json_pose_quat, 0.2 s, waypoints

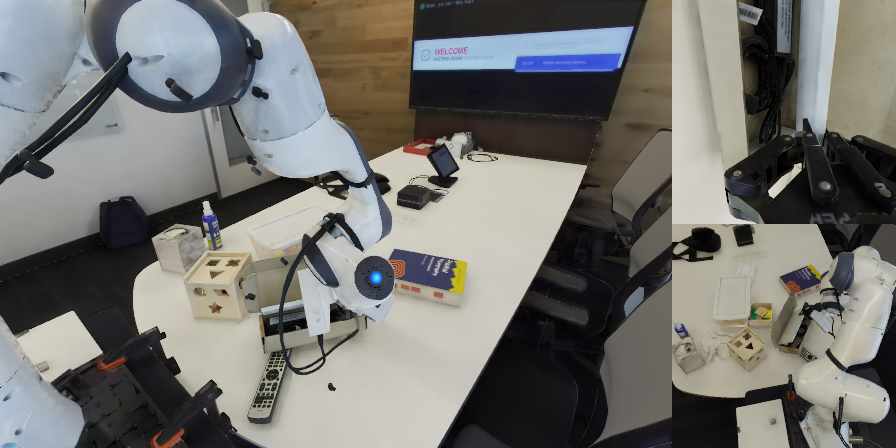R 585 -65 106, 42 60 -68, 39 56 73, 8. Camera 81 -495 648, 68 57 -45, 63 -78 -3
{"arm": {"position": [0.585, -0.065, 0.106], "rotation": [0.119, 0.276, 0.874, 0.382], "gripper": 0.008}}

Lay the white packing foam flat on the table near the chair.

{"arm": {"position": [0.584, -0.067, 0.107], "rotation": [0.121, 0.276, 0.874, 0.380], "gripper": 0.000}}
